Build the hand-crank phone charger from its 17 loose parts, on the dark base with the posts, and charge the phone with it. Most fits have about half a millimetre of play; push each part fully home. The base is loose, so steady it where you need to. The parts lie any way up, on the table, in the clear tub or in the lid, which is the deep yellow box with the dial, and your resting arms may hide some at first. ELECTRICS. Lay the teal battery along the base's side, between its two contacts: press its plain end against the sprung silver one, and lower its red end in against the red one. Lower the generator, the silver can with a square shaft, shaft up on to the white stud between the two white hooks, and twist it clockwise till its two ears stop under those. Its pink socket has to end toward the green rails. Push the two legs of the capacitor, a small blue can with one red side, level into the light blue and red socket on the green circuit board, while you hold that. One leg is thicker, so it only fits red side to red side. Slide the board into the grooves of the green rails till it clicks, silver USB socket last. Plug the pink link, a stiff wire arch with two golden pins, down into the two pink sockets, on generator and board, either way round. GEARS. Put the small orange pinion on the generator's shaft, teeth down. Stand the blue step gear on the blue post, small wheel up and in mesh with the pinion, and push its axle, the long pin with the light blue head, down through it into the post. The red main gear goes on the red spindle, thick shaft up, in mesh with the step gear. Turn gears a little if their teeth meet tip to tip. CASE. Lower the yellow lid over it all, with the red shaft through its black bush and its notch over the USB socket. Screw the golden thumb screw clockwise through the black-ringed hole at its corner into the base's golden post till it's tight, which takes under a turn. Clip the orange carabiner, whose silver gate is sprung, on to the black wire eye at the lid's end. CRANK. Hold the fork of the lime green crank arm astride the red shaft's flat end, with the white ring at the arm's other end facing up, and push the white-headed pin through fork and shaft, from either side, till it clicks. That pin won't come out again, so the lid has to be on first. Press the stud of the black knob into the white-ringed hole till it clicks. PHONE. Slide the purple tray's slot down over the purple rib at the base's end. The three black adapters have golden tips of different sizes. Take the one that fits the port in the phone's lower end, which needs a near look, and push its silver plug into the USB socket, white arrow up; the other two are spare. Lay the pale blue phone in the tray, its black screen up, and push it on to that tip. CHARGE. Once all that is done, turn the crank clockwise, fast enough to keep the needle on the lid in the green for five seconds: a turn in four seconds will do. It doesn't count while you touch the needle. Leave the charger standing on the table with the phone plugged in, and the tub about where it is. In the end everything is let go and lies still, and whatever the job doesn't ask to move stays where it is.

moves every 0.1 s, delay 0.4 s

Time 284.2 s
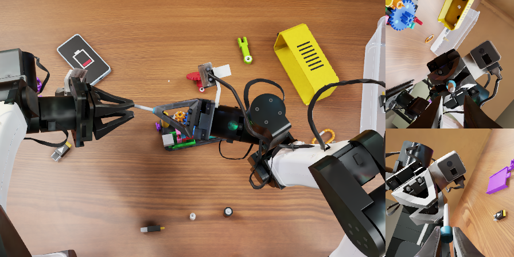C572 R487678316402495518503591541010 L478675315592534519517420558016

L493499503503500501500
L496499503
L496499503
L496500503
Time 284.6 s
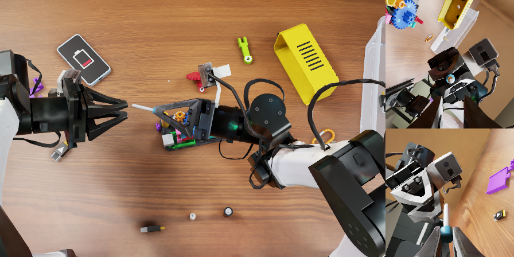C572 R487678316402495518503591541010 L476674315592533520517420557016

L496500502
L497500501
hold
hold
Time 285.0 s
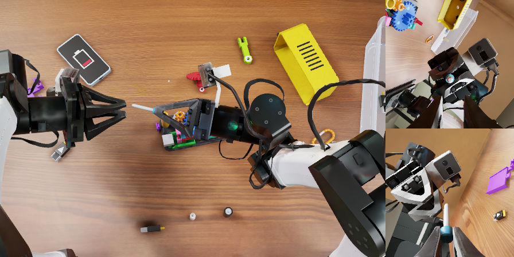C572 R487678316402495518503591541010 L475674315592533520517419556016

hold
hold
R495506512498503496491 L501505499505502501500
R489512525495505491491 L501509498510503502500
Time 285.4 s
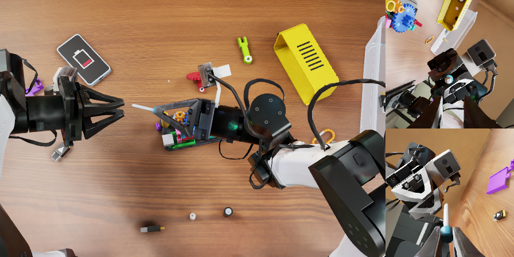C572 R487678316402495518503591541010 L474674315592533520517419555015

R486511533495507490491 L502512495511504502500
R485509538498509490491 L504514494515505502500
R485514540497510487491 L505512494519506503500
R489513532498508489491 L505508494515505502500
R491511531500508488491 L505507494517506502500
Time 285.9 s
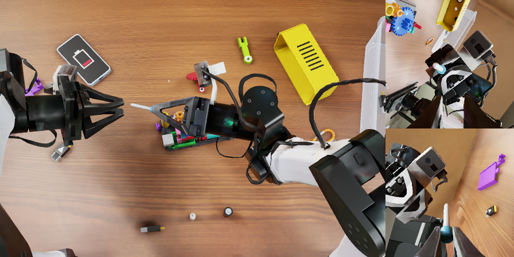C572 R485682320402504519511593534010 L474674316592533521519416551015

R490515532498508485491 L505507494521507503500
R491518533497508482491 L505509494525508503500
R493516531498507481491 L506509493526508503500
R497514527499506480491 L506509493526508503500
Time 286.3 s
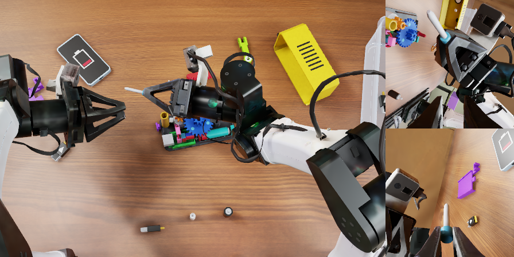C572 R481687329405520525526593526010 L474678316592533522524410536015

R498513524499505480491 L506509493526508503500
R501512519500504480491 L507509494526508503500
R504511516500503479491 L507511494525508503500
R508510512499501479491 L507511493525509503500
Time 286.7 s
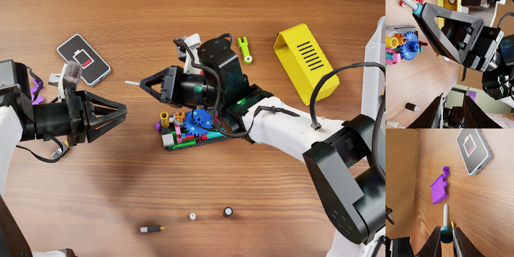C572 R480695336414543528548587514010 L474681316592532523530405512015

R509507511499500479491 L507511492525509503500
R512505507499499479491 L507512493526509503500
R513504504499498479491 L507513493525509503500
R516501500499496479491 L507512493525509503500
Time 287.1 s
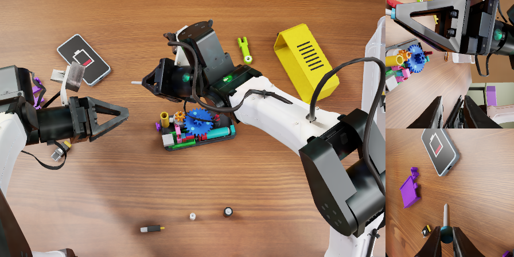C572 R481700339428564525568573507010 L475684317592530526534407485015

R518500499499495479491 L508512493525509503500
R520497497499494479491 L508512493525509503500
R521496495498494479491 L508512492525509503500
R523493493498493479491 L507513492525509503500
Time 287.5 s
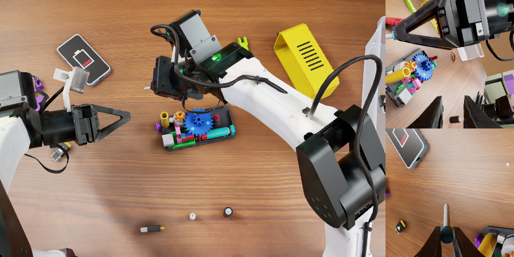C572 R486702338445582518583555503010 L475687317593527526536416459015

R524492492497492479491 L508512492526509503500
R526489490497491480491 L508512492526509503500
R526488490497491481491 L508511492526509503500
R518492496499493487491 L507509492518507502500
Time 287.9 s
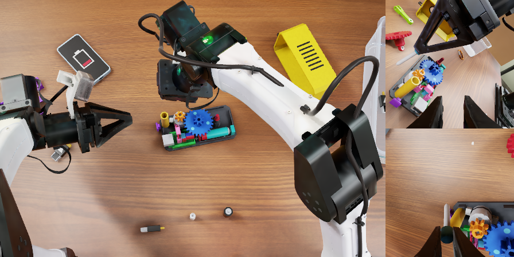C572 R493700333466594508594534506010 L475690317593525526536432436015

R516494497499493488491 L507508492517506501500
R517496494497494487491 L507508492517506501500
R517496492496494487491 L507508491516506501500
R510503498499496492491 L507507493515506501500
